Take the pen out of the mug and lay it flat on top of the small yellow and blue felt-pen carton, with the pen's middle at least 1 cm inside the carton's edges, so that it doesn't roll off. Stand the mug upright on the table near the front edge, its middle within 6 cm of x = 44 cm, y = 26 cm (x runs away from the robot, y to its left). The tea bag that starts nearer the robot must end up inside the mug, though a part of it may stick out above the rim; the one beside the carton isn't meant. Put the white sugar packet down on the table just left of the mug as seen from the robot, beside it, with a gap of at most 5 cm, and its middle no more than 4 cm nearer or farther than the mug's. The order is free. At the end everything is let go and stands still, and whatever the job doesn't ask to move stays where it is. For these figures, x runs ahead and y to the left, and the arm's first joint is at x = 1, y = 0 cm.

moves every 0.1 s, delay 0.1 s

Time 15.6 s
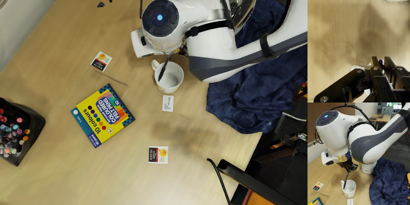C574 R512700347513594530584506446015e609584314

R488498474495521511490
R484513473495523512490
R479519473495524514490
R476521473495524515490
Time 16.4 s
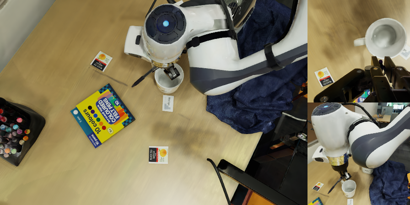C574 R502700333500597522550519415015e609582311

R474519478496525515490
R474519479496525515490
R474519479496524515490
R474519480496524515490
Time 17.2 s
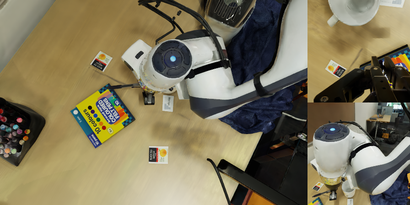C574 R489708319482596521497520402015e603586304

R473519482499523515490
R472519482499523515490
R470519482499523515490
R468520481499523515490
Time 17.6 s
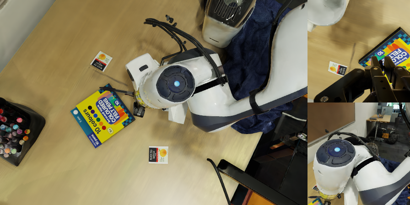C574 R484712313474594524470516406015e599589298

R465524480499523516490
R463527479499523516490
R463535479500520514490
R463540480500517513490
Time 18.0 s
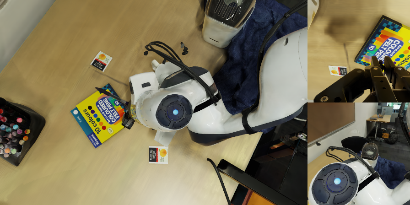C574 R477717306468590529446508416015e594595289

R464542482501514511490
R470533490501508508490
R474531494501504506490
R478527498502502505490
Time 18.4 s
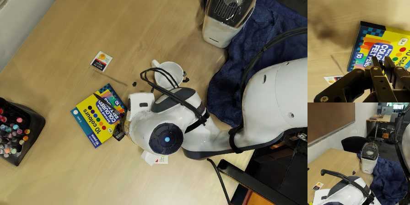C574 R471727300466588533433502425015e590605282

R481526499502501504490
R483524497502500503490
R484522495501499503490
R485520496501498502490
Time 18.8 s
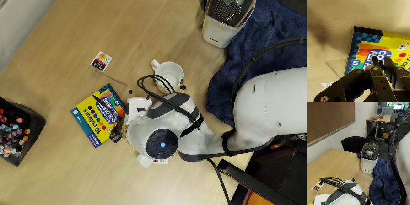C574 R469733299465587534431501428015e588611281

R486517497501498502490
R487516497
R488516497
R489516497501499502490
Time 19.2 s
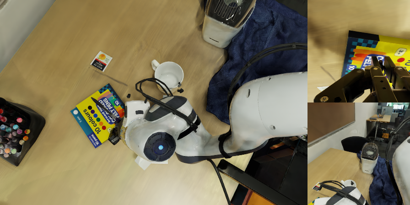C574 R467736299464587534431500427015e587615281

R491514497
R491512497
R492509498
R492507498
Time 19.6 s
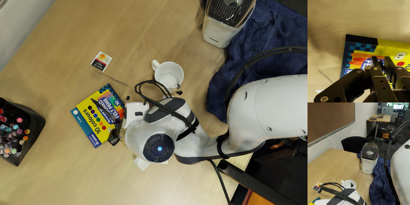C574 R467739298464587534431500428015e586618281

R493506498
R493506499
R494506498
R496506499
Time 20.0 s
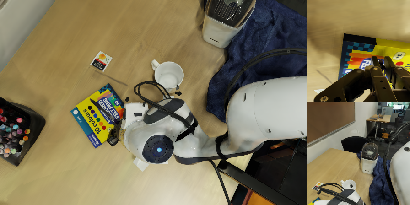C574 R466739298463586535431500427015e586619280

R497504499
hold
hold
R501498500
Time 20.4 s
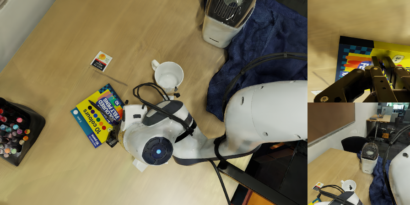C574 R464741298462586535432500427015e586622280

R501498500
R502499500
R502499500
R502499500
R502499500
R502499500
R502499500
R502498500500500499520
R502497500500500499520
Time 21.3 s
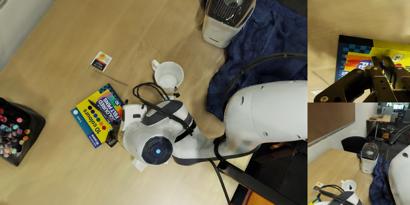C574 R464741298462586535432500427015e586622280

R503486501500500499520
R504475501500501499512
R518471506498508498506
R533470512496515497500
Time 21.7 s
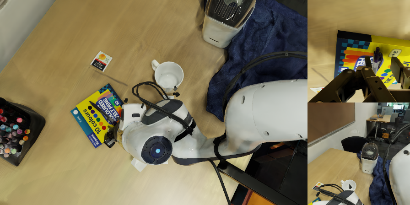C574 R463738298461585535431498427035e586620280

R546482517495522496505
R554491519494526495500
R558500519494527495505
R558504518494528495500
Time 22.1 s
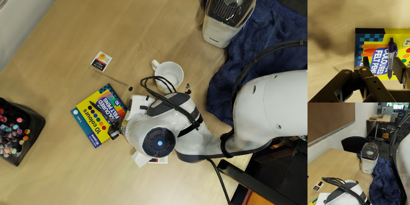C574 R472733303469588536419496441041e588610280

R557504517494528495505
R556503517494528495500
R555502517494528496510
R554501517494528496508
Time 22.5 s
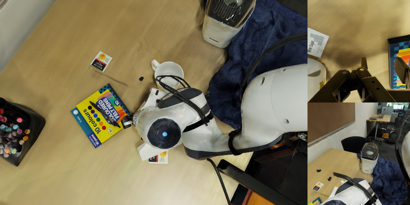C574 R485736308482591537407496464047e590605281

R552501517494527496506
R547500515494525496500
R540499511495521497500
R533502507496517497500
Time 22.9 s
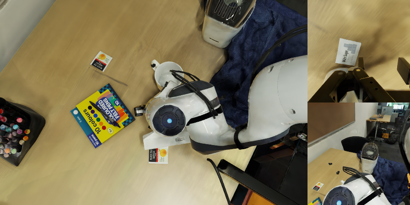C574 R498738314492594534401497488054e591600282

R527504504497513498500
R522505501497511498500
R518505500498509498500
R515504500498508498500
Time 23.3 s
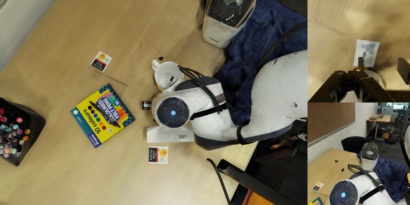C574 R505740317497595533400498499054e592599284

R513504500498507499500
R512504500498507499500
R511505500498507499500
R509504500498506499500
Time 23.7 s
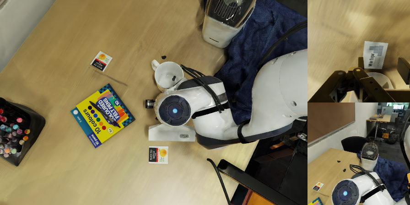C574 R508742317500595532400498504054e592599284

R506502499498505499500
R504501498498503499500
R503501497499503499500
R503501497
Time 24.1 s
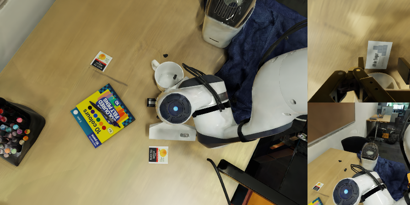C574 R509743318500595531400498506054e592599285

R503500497
R503500498
R502499499
hold
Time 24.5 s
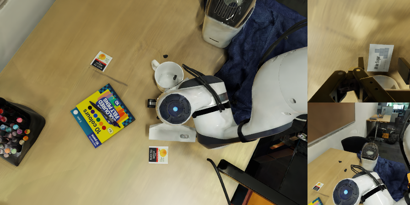C574 R509743317502595530400499508054e592599285

R499498501
R498497501
R498498501
R499498501
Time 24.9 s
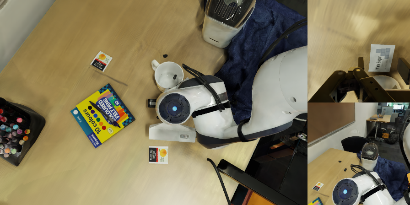C574 R510743317502595530400500509054e592599286

R499500501
hold
hold
hold
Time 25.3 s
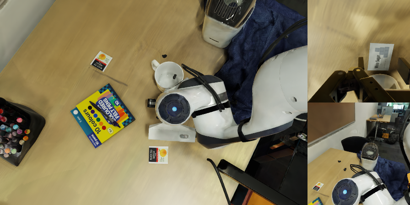C574 R510743317502595530400499509054e592599285

R500504500
R500507499
R500508499500501500500
R500510499
R500512500
R499513500
R498514500
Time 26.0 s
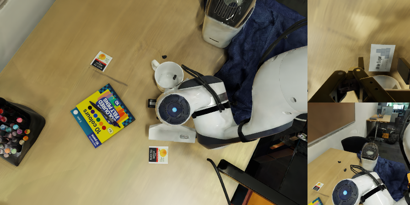C574 R510743317503595530400500509054e592599285

R497512500
R496511500
R496509500
R495508500
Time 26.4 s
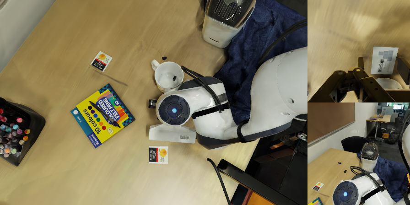C574 R511745317503595530400500510054e591600285

R496507500
R496507500
R496507500
R497505500
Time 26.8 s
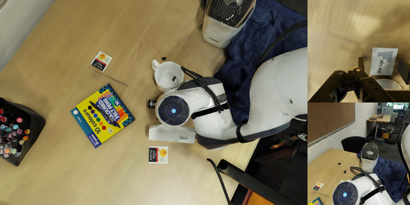C574 R510746317503595530400500510054e591601285

R497503500
R498501500
hold
hold
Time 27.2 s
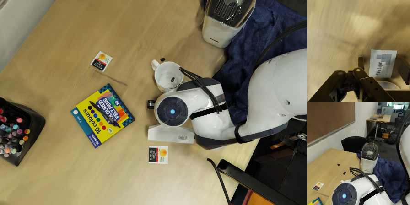C574 R510746317503595531400500510054e591602285

hold
R500499500
R501497500
R501497500499500500460
R502497500500500500460
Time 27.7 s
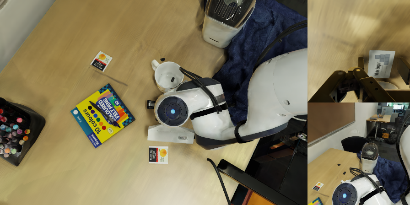C574 R509746317502595530400499509053e591602285

R502497500500500500460
R503498500500500500460
R507489496500498500466
R510480493500496500466
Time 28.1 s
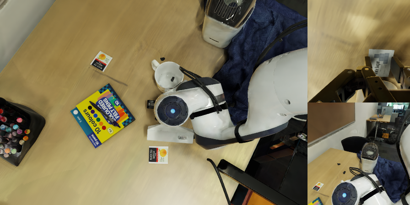C574 R508746317502595530400499509035e591601285

R517477480500490499466
R524475468500484499490
R527476463500483498490
R531479458500480498490
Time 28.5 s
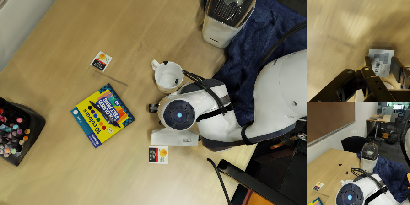C574 R510744312498595530400497502035e592598284

R533481457500478498490
R531483464500480498490
R532485465501479498490
R531486465501478498490
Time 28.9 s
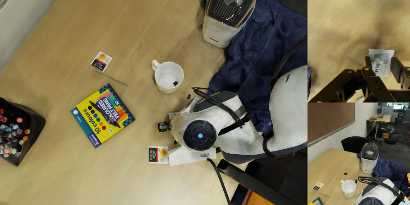C574 R516742299493596528401497484035e595592279

R528486470501480498490
R528487467501479498490
R528487466502478499490
R525487471502480499490
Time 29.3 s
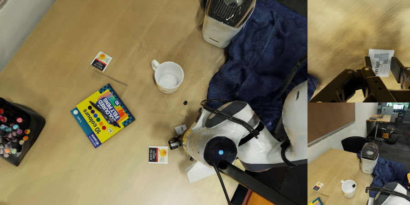C574 R522742288488596526406497465035e598589275

R527487469502479499490
R527487467502479499490
R524487471502481499490
R524488471502482500490
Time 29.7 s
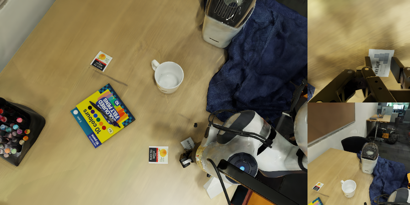C574 R528742277483596523415498447035e600587269

R522489472502483500490
R521489474502484500490
R518490479502487500490
R514493485501491501490
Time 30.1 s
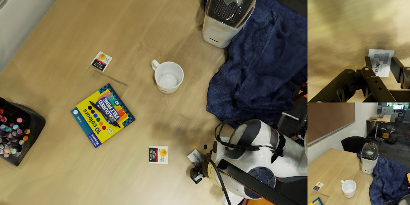C574 R534743266480596520427499432035e602586262

R511495490501494501490
R508497494501497501490
R507500495502498500490
R505502496502498500490
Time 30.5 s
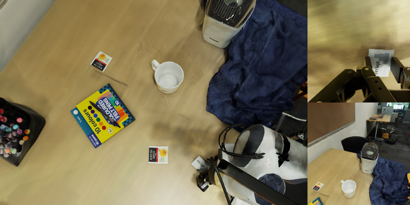C574 R536743262478596519430498429035e603585259

R505503496
R504503496501498501490
R503503496
R501501498
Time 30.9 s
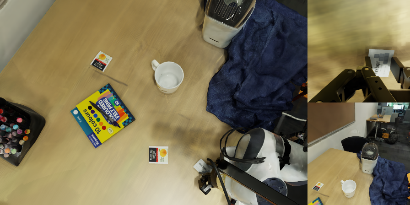C574 R538745260478596518431498428035e603586257

hold
R499498501
R498496502
R497496502
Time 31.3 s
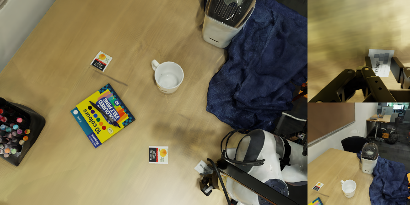C574 R539745260478596518431498427035e603587255

R498497501
R499498500
R499498500
hold
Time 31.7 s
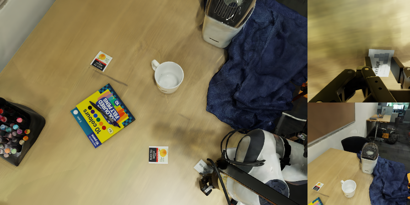C574 R538745260477596519432498427035e604587254

hold
hold
R500498500500499500514
R500498500500499500512
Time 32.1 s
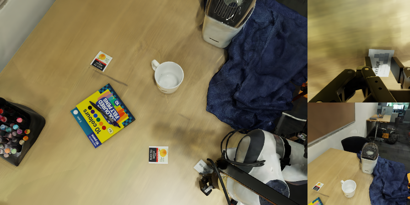C574 R538745260477595519432499427035e604587254

R497490501498501499513
R493482502496503498508
R486480506491508496505
R479479512487512493500
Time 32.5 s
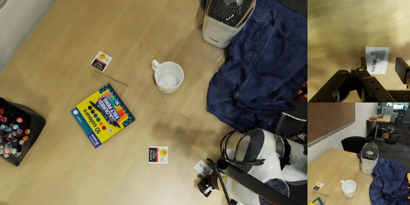C574 R537744259478596517430497428048e603586258

R475484517485514492506
R474489519483514491500
R476494516482514490507
R478499511482514490500
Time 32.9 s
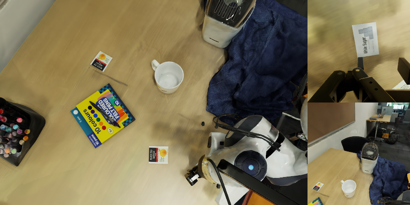C574 R529739264485599505420490441056e601584280

R478503506481514490507
R477507503480514490500
R476508501479514489506
R474508502479514490500
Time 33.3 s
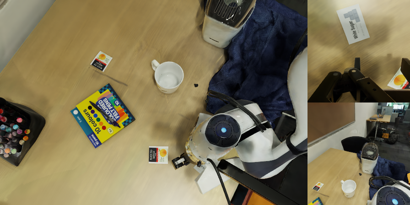C574 R522737269492599490410488457063e600587299

R473507502478515490507
R473506501478515490500
R472505501477515490506
R471504500477514491500
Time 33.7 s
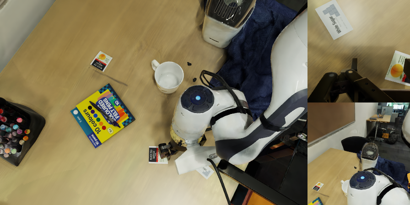C574 R515738273497596474404490475070e600596312

R471503500477514491510
R472503499478513492508
R477502497481510494506
R482504495484507496500
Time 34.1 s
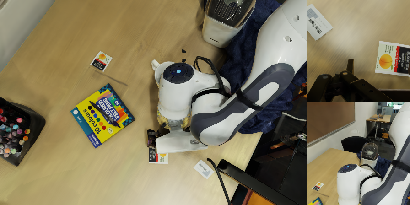C574 R508739276498591458400494492081e600605320

R486506493486505496500
R489506492488504497500
R491505492489503497500
R492504493490503498500
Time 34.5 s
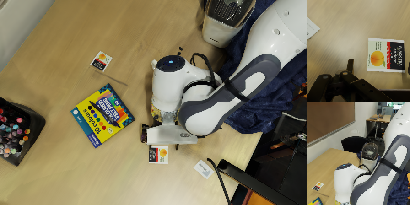C574 R504742277497587451400497500081e599612323

R492504494490502498500
R493503495490502498500
R495501494490501498500
R496499494492500499500
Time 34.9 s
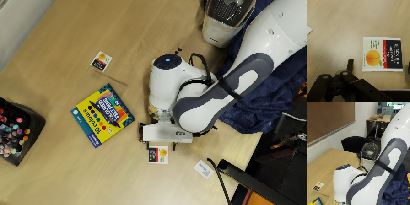C574 R502745277497585447400499504081e598617324

R498497493493500499500
R499496492493499499500
R500495492494499499500
R501495493494499499500
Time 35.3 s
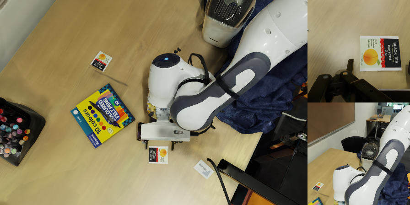C574 R501745277497584446400499505081e598619324

R501496495495499500500
R501498497497499500500
hold
hold
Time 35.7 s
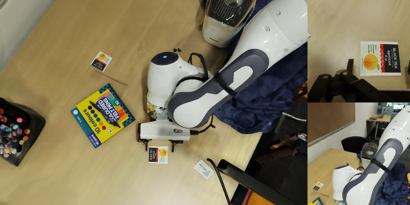C574 R501744276498582442400500504081e598619324

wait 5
R500503500
R500506499
R500507499
R499509499
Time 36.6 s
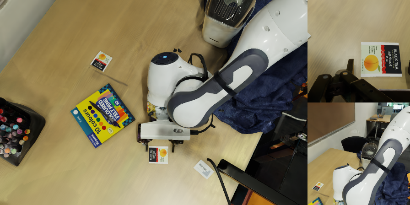C574 R501744275498581442400500504081e598620325

R498510500
R498511501
R498511501
R498509501
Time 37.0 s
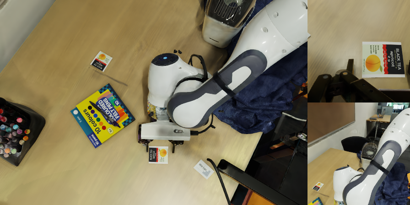C574 R502746275498581441400500504081e598621325

R498507501
R497505501
R497504501
R498504501
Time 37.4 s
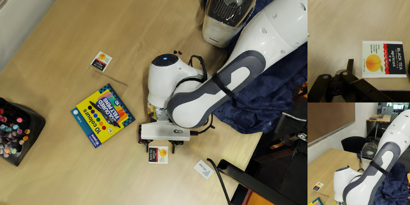C574 R501747275498581441400500504081e598622325

R499504501
R499503502
R499502502
R500501502
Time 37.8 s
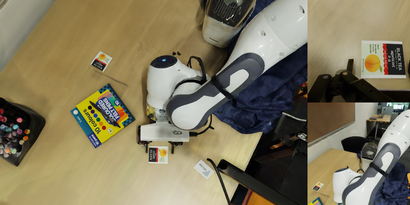C574 R501748274498581442400500503081e598622324

R500501502
R500501502
R500501502
R500501502
R500501502
R500501502
R500501502
hold
R501499501
R501496501
R501496501500501500460
R502496501500501500460
R503496500500500499460
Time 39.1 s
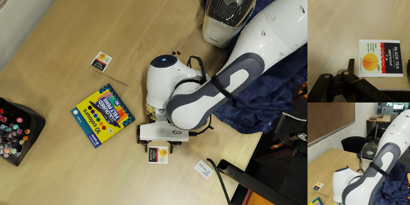C574 R500747275497582442400499504074e598622324

R505499498499500499460
R507490499500500499460
R509481501502500499460
R512467516509500498460
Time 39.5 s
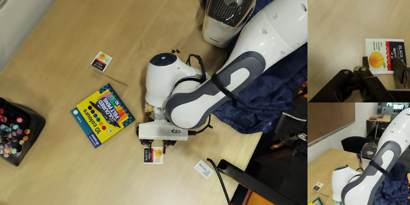C574 R499745276496582443400498504037e598620324

R515453530516499498468
R518441543522499498477
R520435549526499497486
R523436550527499497495
